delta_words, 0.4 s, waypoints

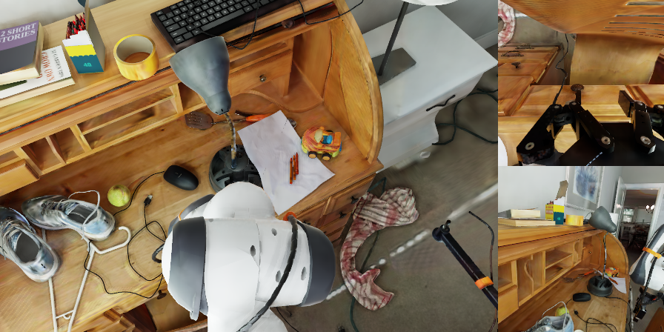R -31 1184 359, -10 99 14, -88 -2 -48, 60. Camera 1311, 0 87 49, 100 0 0

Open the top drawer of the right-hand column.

R right 131 up 40 away 50 tipaway 5 tipright 4 open 1
